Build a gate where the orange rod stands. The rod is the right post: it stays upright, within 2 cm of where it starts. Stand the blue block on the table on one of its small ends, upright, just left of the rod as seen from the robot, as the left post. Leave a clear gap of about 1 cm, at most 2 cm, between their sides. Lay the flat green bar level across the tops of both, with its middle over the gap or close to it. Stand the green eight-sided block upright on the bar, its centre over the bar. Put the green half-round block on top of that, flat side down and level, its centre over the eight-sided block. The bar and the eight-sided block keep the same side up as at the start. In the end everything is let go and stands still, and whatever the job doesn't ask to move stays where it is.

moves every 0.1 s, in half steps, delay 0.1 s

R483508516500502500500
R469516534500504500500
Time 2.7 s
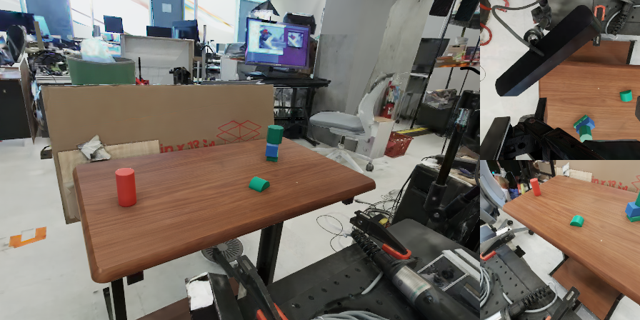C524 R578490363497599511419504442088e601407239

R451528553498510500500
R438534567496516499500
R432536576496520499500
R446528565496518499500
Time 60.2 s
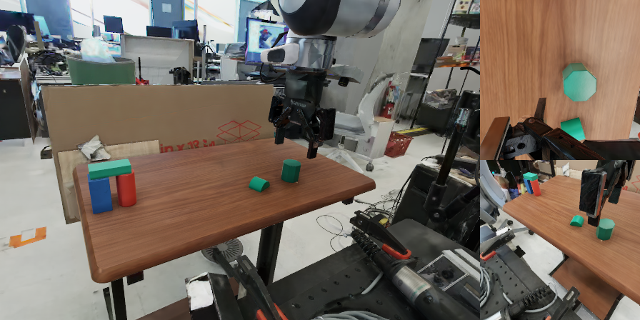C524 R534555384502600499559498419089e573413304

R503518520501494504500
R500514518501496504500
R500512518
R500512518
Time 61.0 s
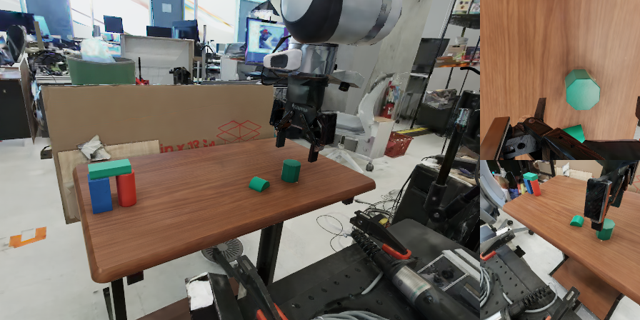C524 R535557385500600500560500420089e573414306

R495500505
R496498501
hold
R499498496
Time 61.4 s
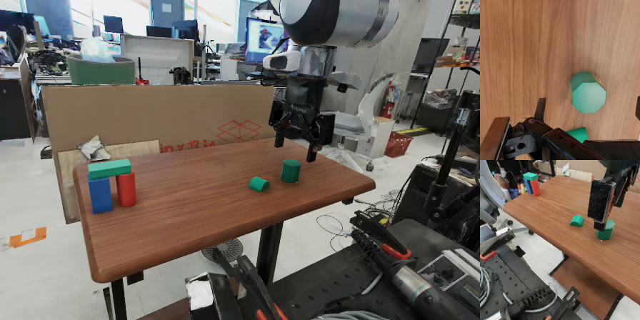C524 R535557387500600500561500420089e573415307

R499498496
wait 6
R499518496
R499538496500498500500
R499554496
R500564500
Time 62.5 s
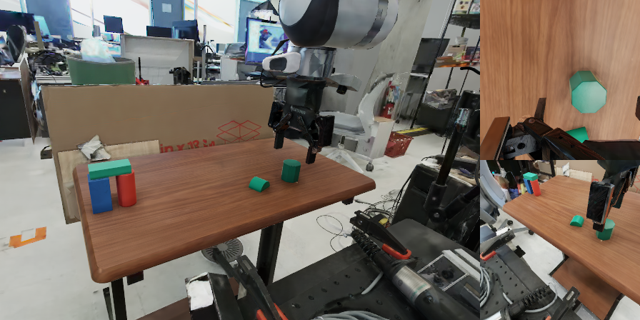C524 R534559386499600499561500420089e573415308

R502550501
R505534505
R504516509
R505506511503498497500
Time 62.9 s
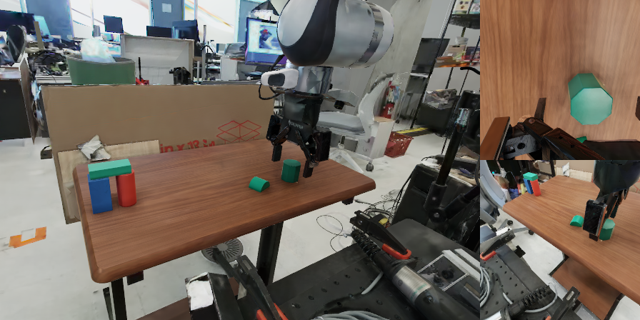C524 R534565385498600498560499420089e572418312

R505504511505498497460
R505504511503498497460
R504504509503498497460
R501504506501500498460
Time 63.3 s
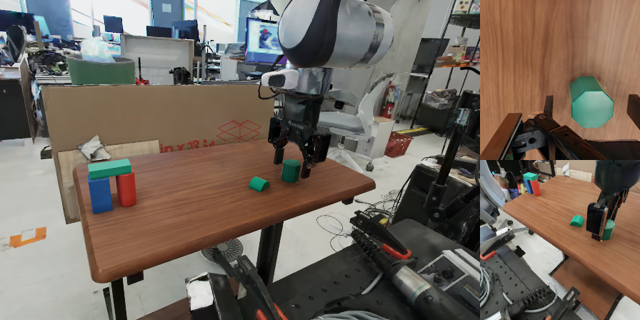C524 R534566385499600499561500421071e572418312

R499504504501502498460
R499504502500502500460
R498502500500502500460
R500502500500502500463
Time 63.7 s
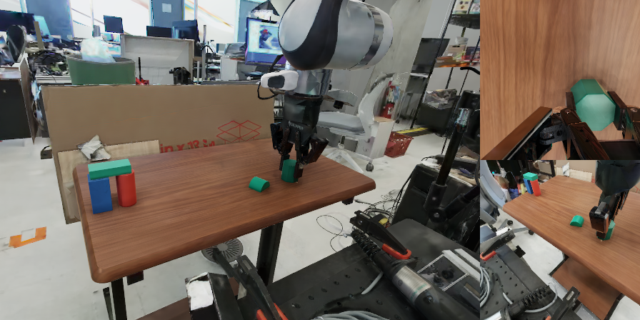C524 R534566386500600500562500421038e572418313

R500502500500502500463
R500502498500502500463
hold
hold
